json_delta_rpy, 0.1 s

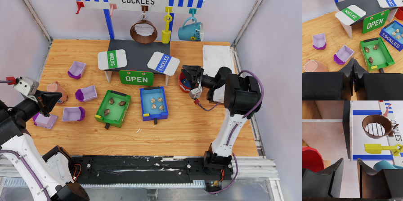R 432 -210 127, 30 95 0, 0 0 100, 26. L 214 294 261, 84 -50 -22, -52 -86 -1, 0. Camera -112 -39 855, 46 -1 -89, 0 -100 2

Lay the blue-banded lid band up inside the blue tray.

{"right": {"position": {"x": 3.3, "y": 6.8, "z": 0.5}, "rotation": {"roll": 0.0, "pitch": 0.0, "yaw": -0.5}, "grip": 0.32}, "left": {"position": {"x": 0.0, "y": 0.9, "z": 0.2}, "rotation": {"roll": 0.3, "pitch": -0.1, "yaw": 0.2}}}
